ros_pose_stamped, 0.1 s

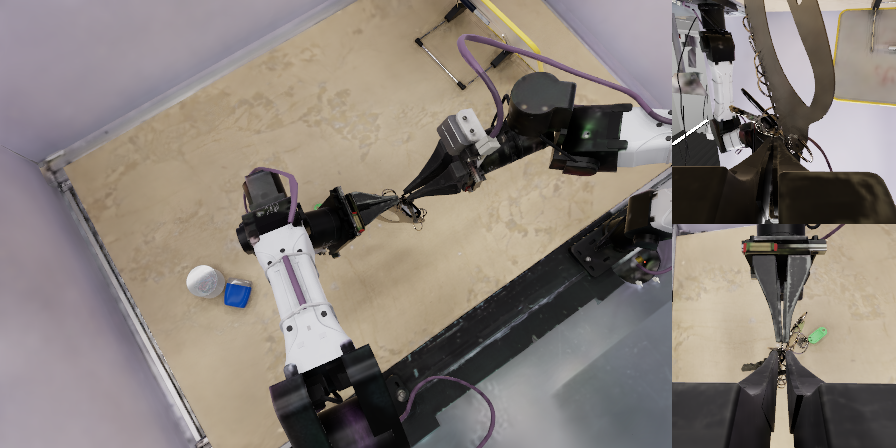R 263 44 209, 21 94 -26, 98 -21 0, 7. L 270 79 189, -18 -88 -43, 98 -20 -1, 2. Camera 159 252 809, 20 -14 -97, -55 -83 0
right_pose: {position: {x: 0.2631, y: 0.0437, z: 0.2094}, orientation: {x: -0.617, y: -0.497, z: -0.475, w: 0.383}}
right_gripper: {position: 0.0068}
left_pose: {position: {x: 0.2701, y: 0.0790, z: 0.1894}, orientation: {x: 0.653, y: 0.537, z: -0.416, w: 0.336}}
left_gripper: {position: 0.0017}

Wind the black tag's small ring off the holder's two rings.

right_gripper: {position: 0.0070}
left_pose: {position: {x: 0.2679, y: 0.0780, z: 0.1892}, orientation: {x: 0.647, y: 0.535, z: -0.426, w: 0.337}}
left_gripper: {position: 0.0000}
